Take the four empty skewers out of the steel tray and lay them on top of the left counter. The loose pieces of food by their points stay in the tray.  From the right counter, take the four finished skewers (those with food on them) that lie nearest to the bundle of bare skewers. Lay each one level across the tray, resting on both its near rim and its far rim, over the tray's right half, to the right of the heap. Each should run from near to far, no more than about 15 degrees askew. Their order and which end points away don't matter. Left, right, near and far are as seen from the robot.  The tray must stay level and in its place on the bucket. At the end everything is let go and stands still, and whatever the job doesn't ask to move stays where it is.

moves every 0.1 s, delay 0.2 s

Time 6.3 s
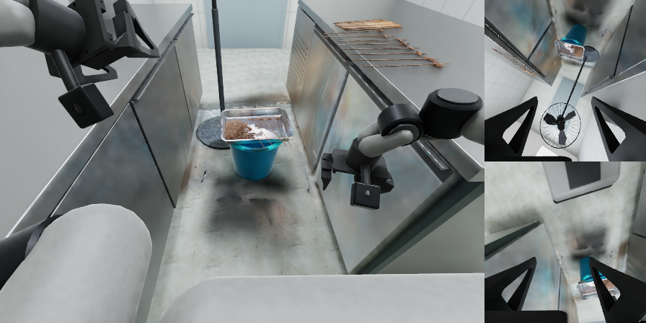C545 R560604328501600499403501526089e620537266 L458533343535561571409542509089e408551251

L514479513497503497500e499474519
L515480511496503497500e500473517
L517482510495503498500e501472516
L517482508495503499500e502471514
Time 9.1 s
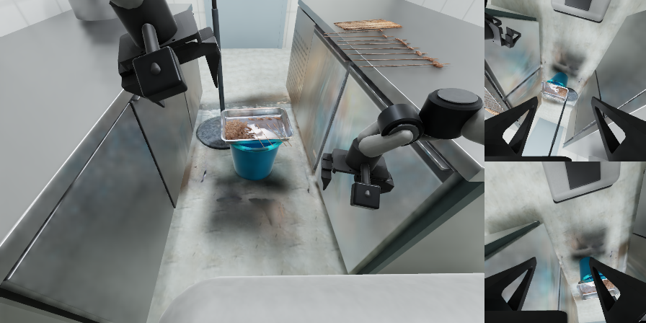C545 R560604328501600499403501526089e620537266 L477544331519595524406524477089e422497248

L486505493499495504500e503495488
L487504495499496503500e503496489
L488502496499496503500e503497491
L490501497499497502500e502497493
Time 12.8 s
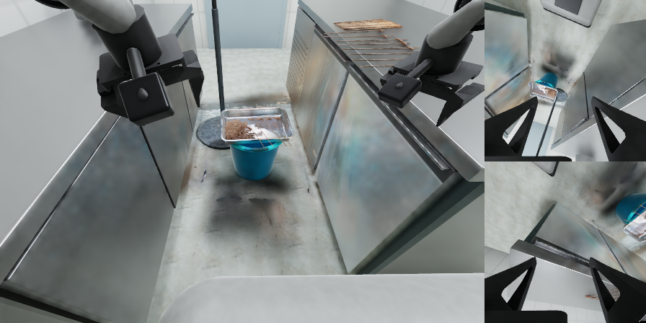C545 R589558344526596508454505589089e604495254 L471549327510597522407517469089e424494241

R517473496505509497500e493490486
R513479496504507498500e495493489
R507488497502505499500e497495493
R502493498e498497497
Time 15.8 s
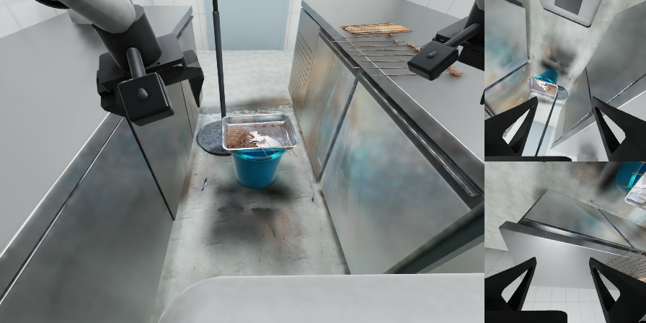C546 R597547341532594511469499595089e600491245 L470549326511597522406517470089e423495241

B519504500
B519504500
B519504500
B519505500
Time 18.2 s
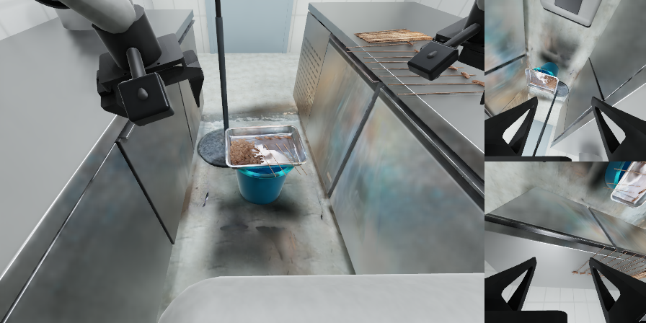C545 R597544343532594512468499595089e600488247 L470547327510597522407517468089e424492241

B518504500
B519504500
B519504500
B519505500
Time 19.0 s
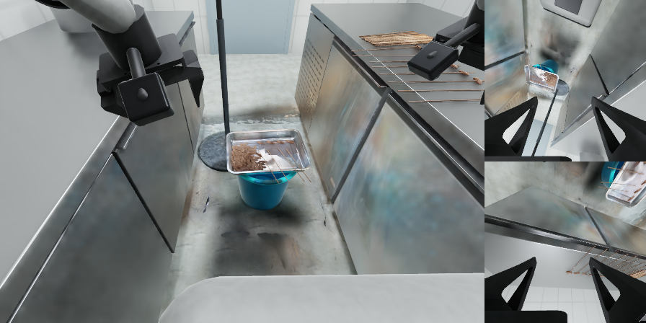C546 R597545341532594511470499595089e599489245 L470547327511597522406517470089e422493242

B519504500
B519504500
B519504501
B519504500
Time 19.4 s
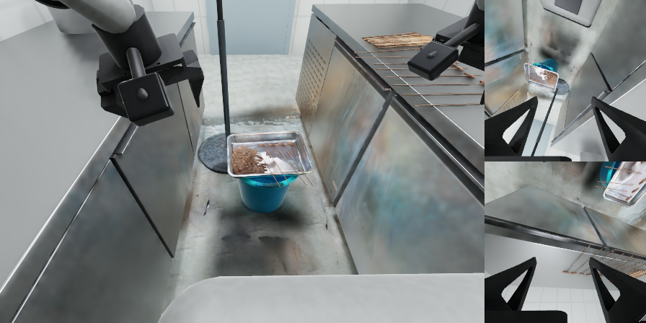C545 R595548344532594511469499595089e598491248 L468550329510597522406517469089e421495244

B519504500
B518504501
B518505500
B518505500
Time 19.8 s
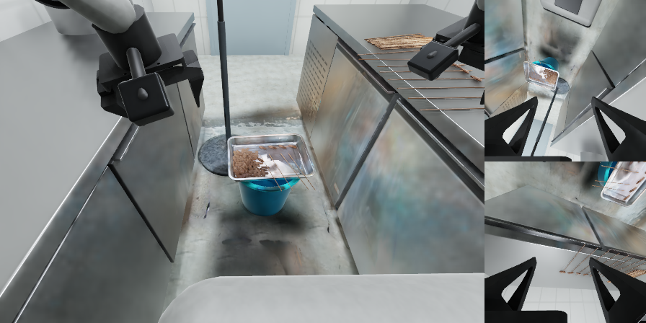C546 R597548342532594512467499595089e601491247 L471550326510597522407517468089e425496239

B519505500
B519504500
B519504500
B519504500
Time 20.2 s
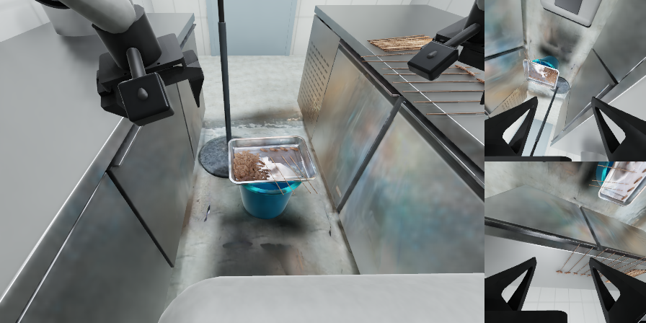C546 R600549342532594511469499595089e602492246 L473551327510597522406517469089e426496242

B519504501
B519504501
B519504500
B519504500
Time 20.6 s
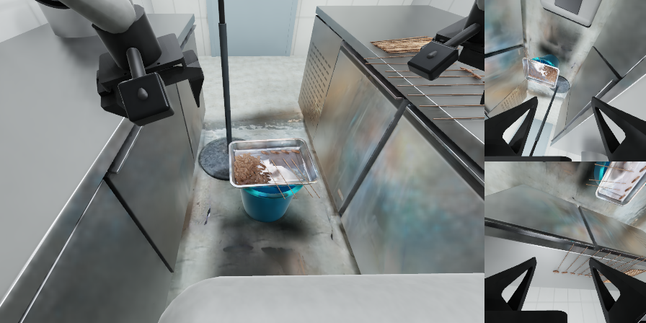C546 R597547342532594512469499595089e600490246 L470549327510597522406517469089e423494241

B519504500
B519504500
B519504500
B518505501
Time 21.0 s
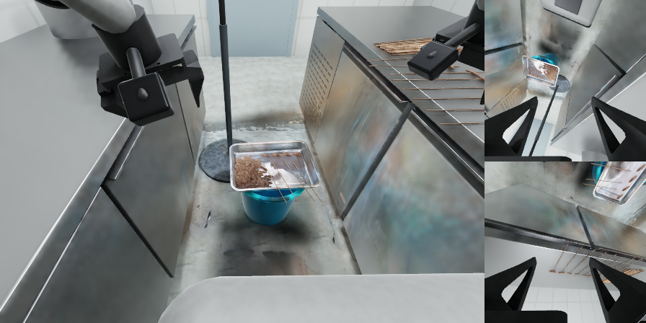C546 R595549343532594512468499595089e599493248 L468551327510597522407517468089e422497241

B518505500
B518505500
B519504501
B519504500
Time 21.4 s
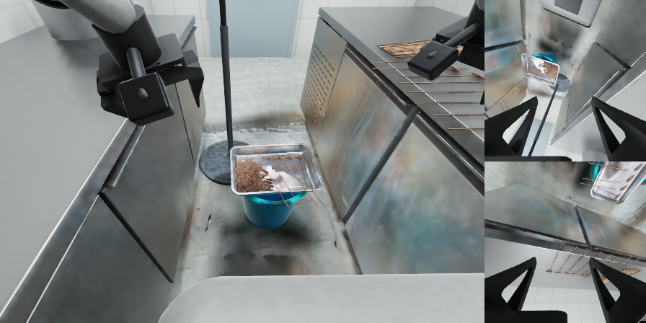C546 R599547344532594512468499595089e602490248 L472549328510597522407517469089e425495243

B519504500
B519504500
B519504500
B519504500
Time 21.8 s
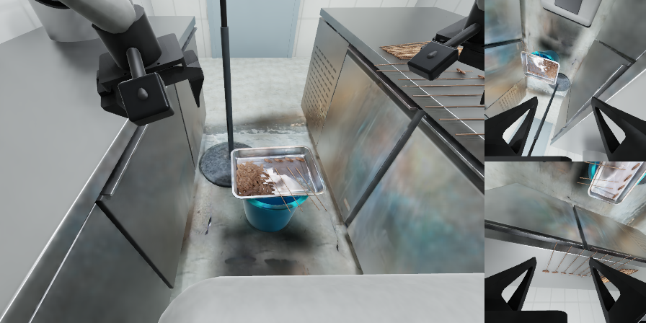C545 R595546346532594512468499595089e599489250 L468548330510597522407517468089e422494243

B519504500
B519504501
B519504501
B519505500
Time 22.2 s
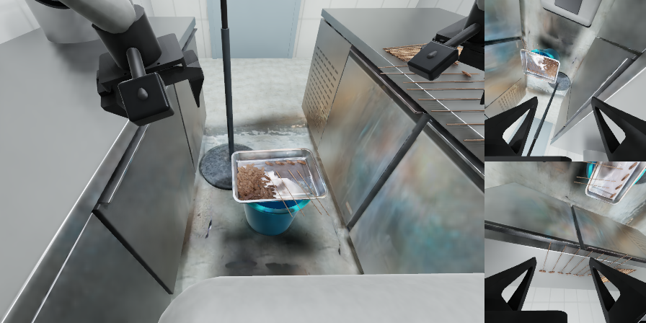C546 R596547341532594512469499595089e599490246 L469549326510597522406517469089e422495240

B519505500
B519505500
B519504500
B518504500
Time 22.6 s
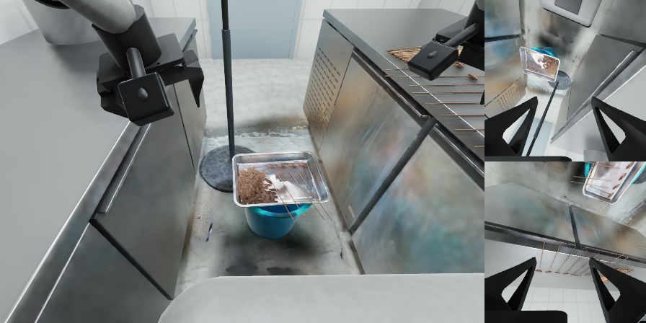C546 R598548343532594512467499595089e602492247 L471550326510597522407517468089e425496240

B518504500
B518504501
B519504501
B519504500
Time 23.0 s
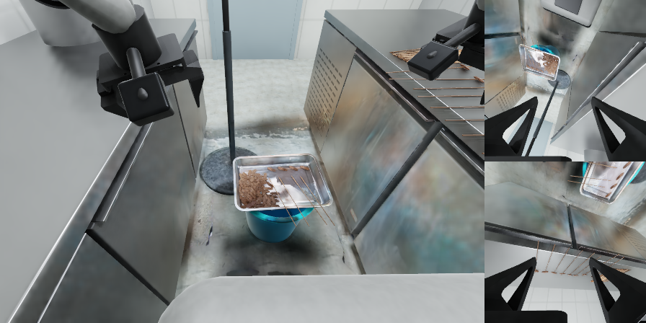C545 R597550347532594512468499595089e600493252 L470552331510597522407517469089e424497245

B519504500
B519504500
B519504500
B519505500
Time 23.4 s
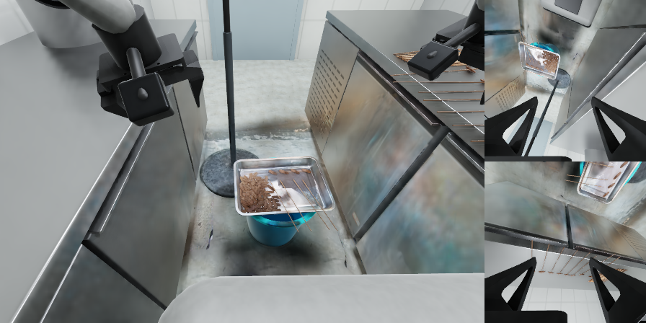C545 R597547341532594511469499595089e599491245 L470549326510597522406517469089e422495241

B519505500
B519505500
B519504501
B519504501
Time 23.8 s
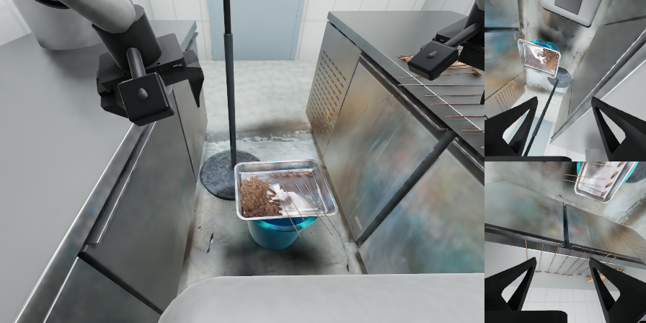C546 R596546342532594511469499595089e599490247 L470549328510597522406517469089e422494242

B519504500
B518504500
B518504500
B518504500
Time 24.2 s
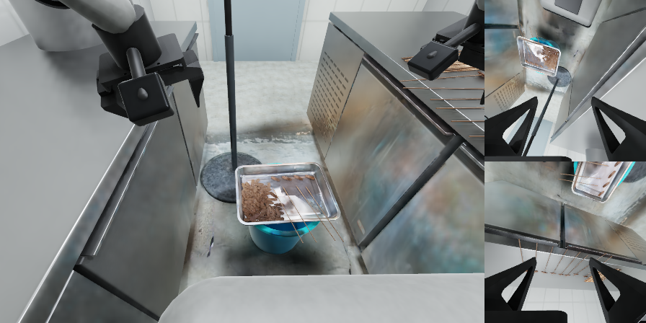C545 R597547342532594512468499595089e600490246 L470549327510597522407517469089e424494241

B519504500
B519504500
B519504500
B519505500
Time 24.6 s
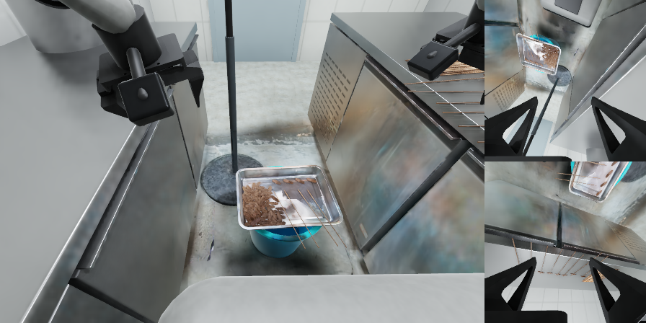C546 R597548341532594511469499595089e599491246 L470550327510597522406517469089e423495241

B519505501
B519505501
B519504500
B519504500
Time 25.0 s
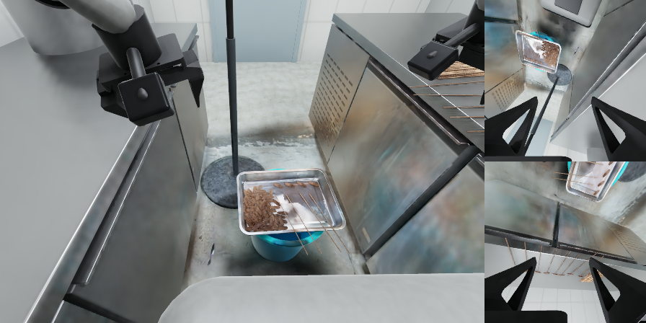C545 R598546342532594512468499595089e601490246 L471548326510597522407517469089e424494240

B519504500
B519504500
B519504500
B519504501
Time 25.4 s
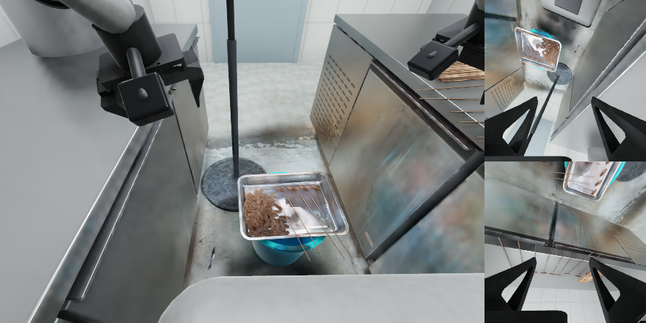C546 R596554341532594512468499595089e599497246 L469556326510597522407517469089e422501240

B518504500
B518504500
B518504500
B519504500
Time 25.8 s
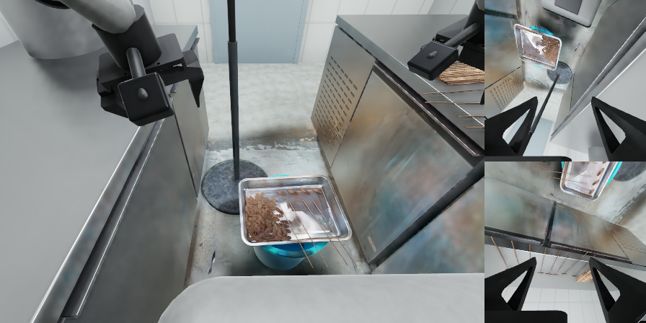C546 R597549344532594512466499594089e603492249 L471551326510597522407517467089e426497239

B519505501
B519505501
B519505500
B519504500
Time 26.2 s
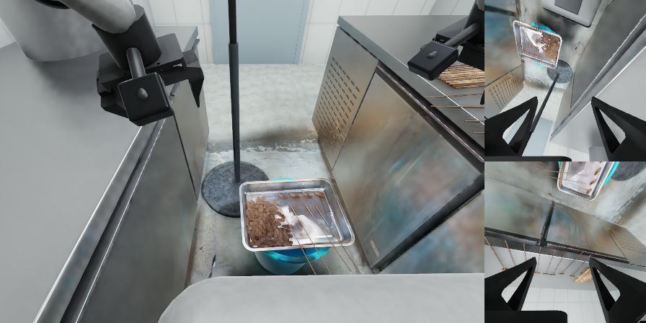C545 R595547344532594512468499595089e598490248 L468549328510597522407517469089e421494242

B519504500
B514503500
B509502500
hold
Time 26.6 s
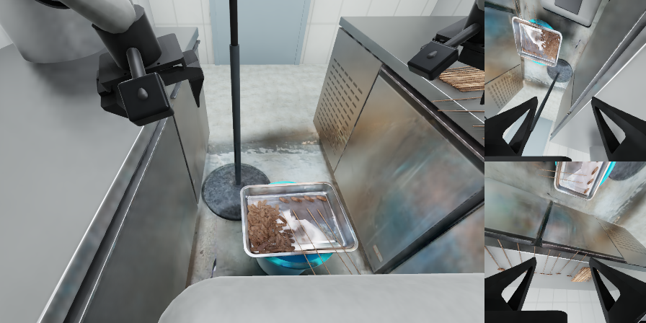C545 R598548342532594512469499595089e601491246 L471550327510597522406517469089e424496241

hold
hold
hold
R503500500 L509507499
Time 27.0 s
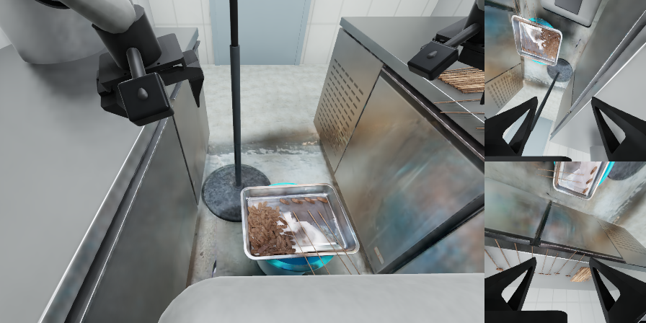C545 R597546342532594512469499595089e600490246 L471549327510597522406517469089e424494241

R505501499500501501500 L517514497500500499500
R508502499500502501494 L525522495500500498492
R510503499500503501494 L529523495500501498492
R511503498 L527523495500501498495
R511503498500502501496 L527523495500501498494
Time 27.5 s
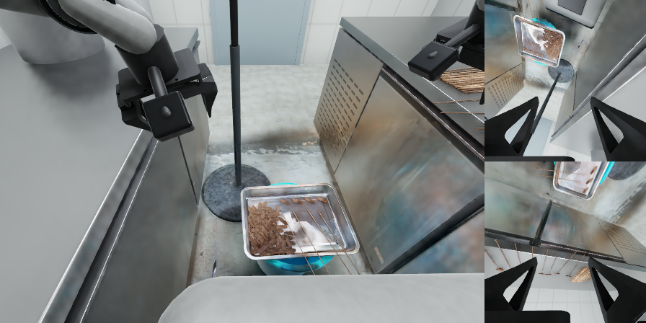C545 R599547341532594511470499595083e601490246 L478555326512597523407519468080e424494243

R511503498500503501500 L527525494499501498494
R510504499e496497500 L527524494
R510504499500502500495e496496500 L527524494500501498495
R509500500501502500495 L529524494500501498495
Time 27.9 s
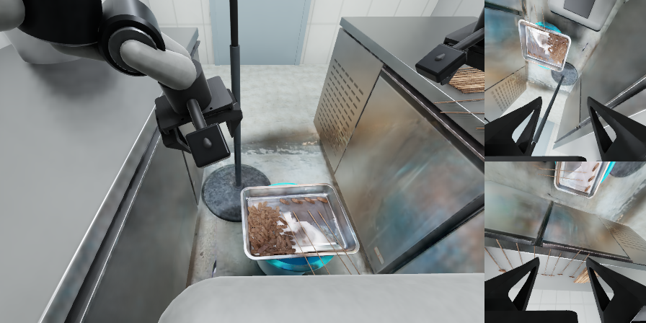C545 R603549340531595508474500597079e601490245 L488565324514596522407521469074e425495248

R504496503 L528524493
R507498502501501501500 L527524494500501498495
R509500501501502501500 L528525493500501498495
R508502500 L527524493
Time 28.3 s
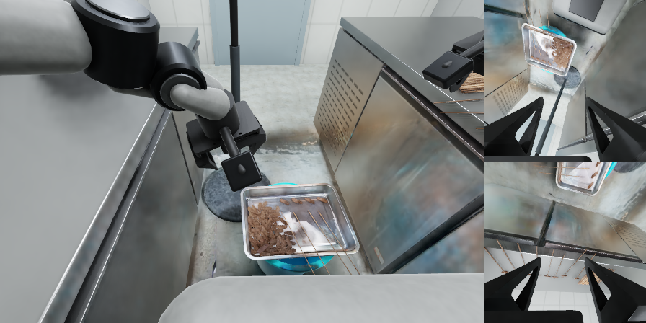C545 R606550339531595507476500597074e600490245 L498574323516596524408523469068e426496256

R508503500500502501491 L529523493499501498494e514499527
R510502500500503501491 L529524493500501497494e517500528
R510502499 L527522494
R509502499501502501500 L527520497501501498495
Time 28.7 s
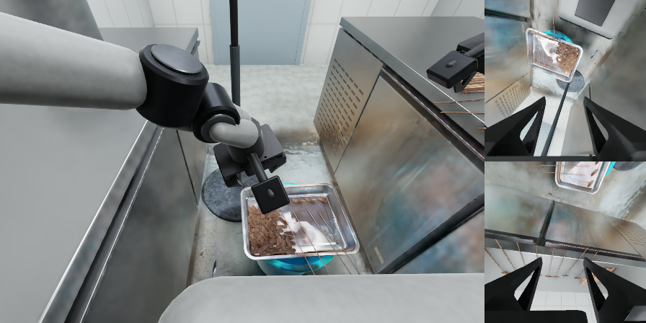C545 R609551339531595507479500598064e601491245 L510586319519596522408525469058e431498268

R510503499 L528524495500501498495
R510503499500502501500e497497500 L526525493
R510504499500503501491e496497501 L526524495499501498494
R509500500501502500491 L527524495500501498494
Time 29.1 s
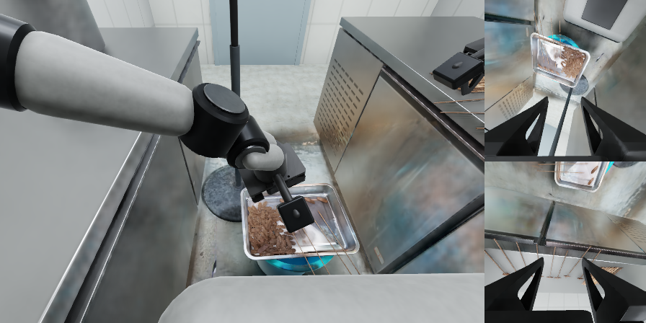C545 R613553338530595505482500598064e601491245 L519593318521595523409527470054e437501278

R504497503502501501500 L525525495500500498500e523514528
R507499501 L528524494500501498495e525515527
R509501501501502501500 L528524495500500498495
R508502500 L527524493
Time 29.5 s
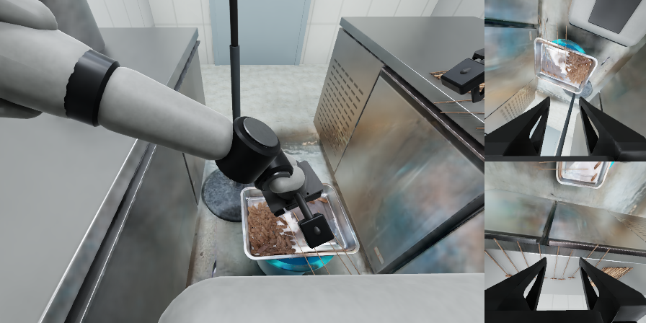C545 R616554338530595505485500599055e601491245 L529602317523594524409530471046e445507289

R509502500500502501492 L527525492499501498494
R508502500500502501492 L528524494500501497494
R509503500501502501495 L526523494
R508503499501502501500 L527523493499501498495
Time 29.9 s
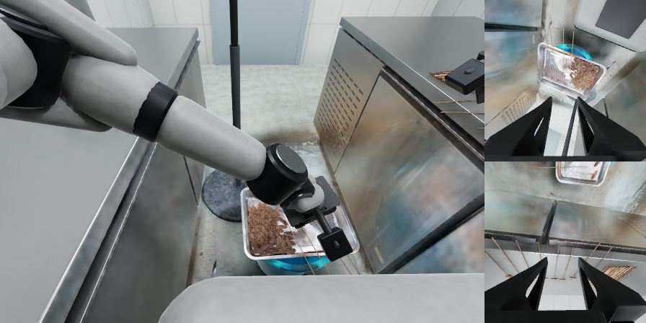C545 R619555337529596503487500599046e601491245 L540612315526594524410532471037e454516298

R510502499 L529524494500501498495
R510502499500502501500 L527524494
R510503499500502501491 L527524492500500498494
R509503499500502501491 L528523494500500497494
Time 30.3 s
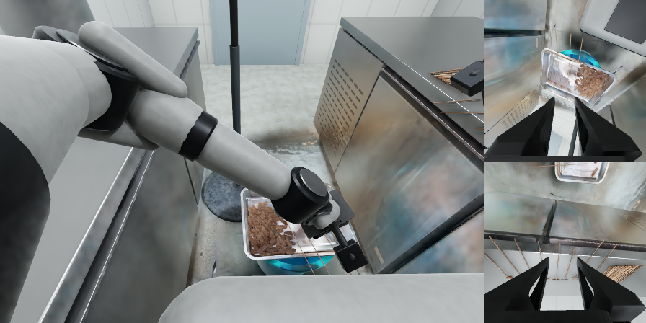C545 R622556337529596503490500599046e601492245 L550621313527593523410533471032e463527304

R508502500501502501500 L527523493
R509502500501502501496 L528522494500501498495
R510503499501502501500 L529523493500501497495
R509503499501502501500 L527522493
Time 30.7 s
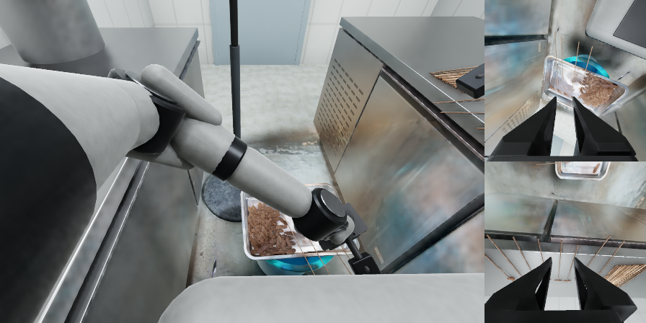C545 R625557337528596502493500600035e602492246 L560631312529593523411535471024e472537306

R509502500501502501496 L526524493500500498495
R509502500501502501495 L527525495501500498495
R509503499500502501500 L525525495
R509503499500502501500 L522526496500500498500
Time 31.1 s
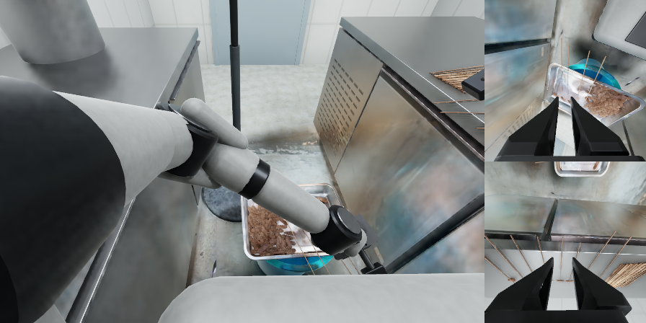C545 R629559336528596501496500600028e602493246 L571642311531592524412537472016e482549305

R509503499501502501500 L518527498
R507502500501502501500 L514527497
R505500500e497497502 L511515497
R504500501501501501491 L509511498
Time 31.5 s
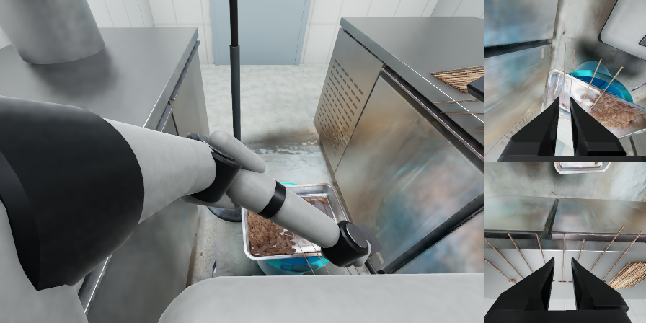C545 R631560335527596500499500600028e603493246 L576652311532592525412538471016e487557302

R505499501501501500491 L507512500
R501498504 L504514501
R502498503 L504511499
R502499502 L504508498
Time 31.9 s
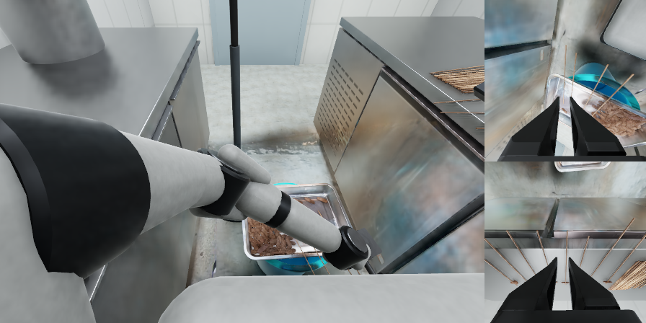C545 R634561334526596500501500600018e602493247 L577657312532592525412538471016e490561300

R501499502 L503506499
R501499502501500501500 L503505500500501499500
R502499502 L503504500
R502499502 L503504499
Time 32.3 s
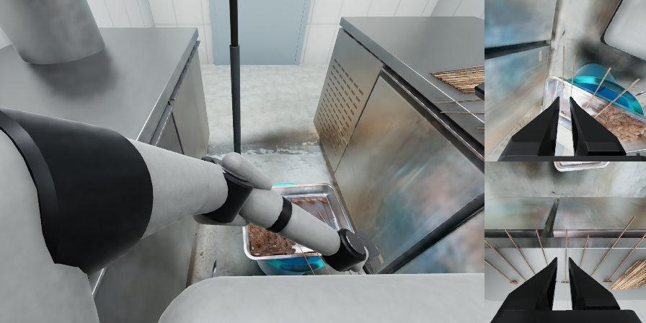C545 R634561334526596500501500600018e602493247 L578660312532591524412539471016e491563299

R501499502 L503505499
R500498502 L503504499
R500498502 L502502499
R500498503 L502500498
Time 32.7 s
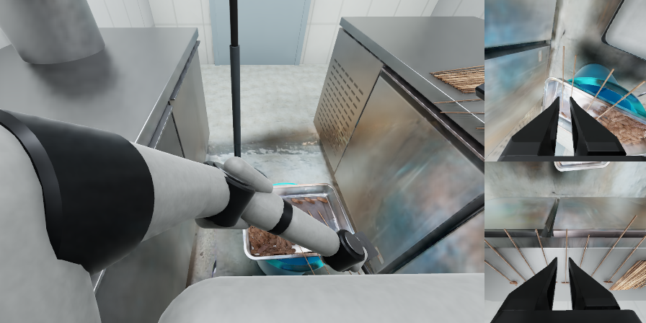C545 R635561334526597499501500600018e602493247 L579662313533591524412539471016e492565299

R500498503 L501500499
R500498502 L501500499
hold
hold
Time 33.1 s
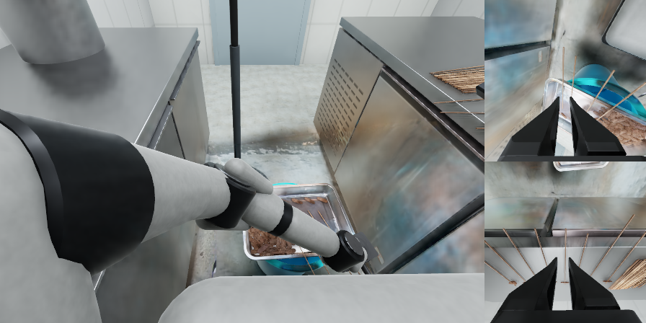C545 R635561334526597500501499600018e603493247 L579662312533591524412539472016e492565298

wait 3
R499505501 L506512506500501499500
R499511502 L511524511499502499500
R499511501 L508521508
R498510501 L510516505499501500500
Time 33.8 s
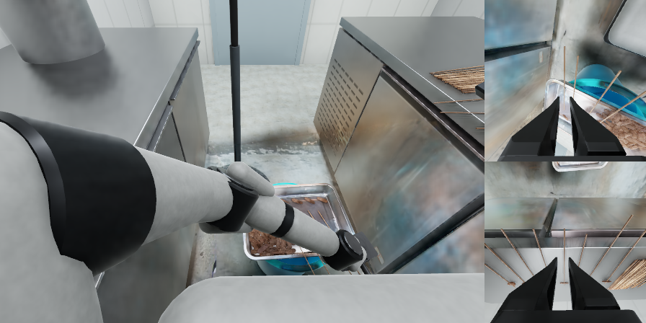C545 R635563335525597501501498600018e603494248 L580669316533591524412539473016e496568295

R498510502 L515516506500503499500
R498515500 L513518503
R498519498 L512517494
R498519497 L514514491
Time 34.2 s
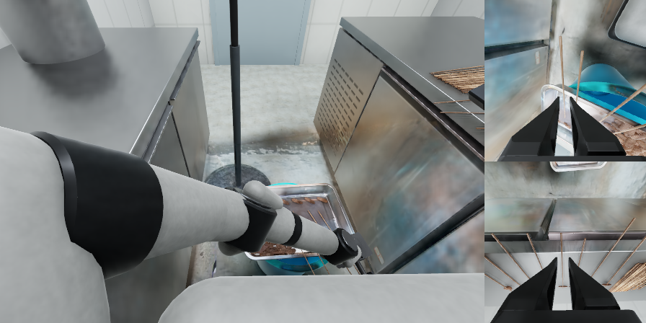C545 R635566337525597502501498600018e603494249 L583676319533591524411539476016e502573290

R498517498 L513513494
R498513499 L510510497
R498512499 L509508497e524497487
R499509499 L509503498e512500496
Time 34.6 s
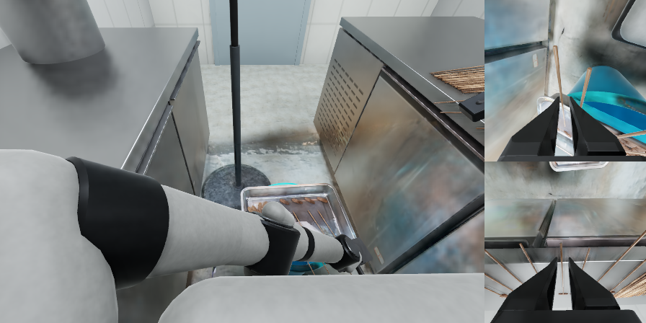C545 R635572336525597502501498600018e603495250 L586682318534591523411539477016e509576284

R499507498 L506503495
R499504498499500500495 L502502497499500500495
R499502498499500500495 L496504497499499501495
R498502498499500500495 L497502498499499501495
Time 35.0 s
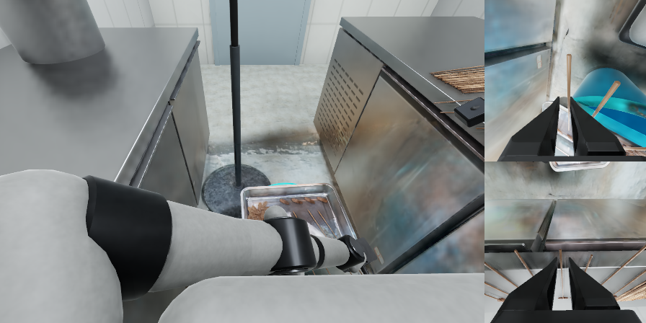C545 R635574336525597502501498600016e604496251 L590682318536590523412541477014e513576283

R498501499499500500495 L498501500499499501495
R499501499499500500495 L498500501499499501495
R499501499499500500495 L500500500499500500495e503498499
L500500500
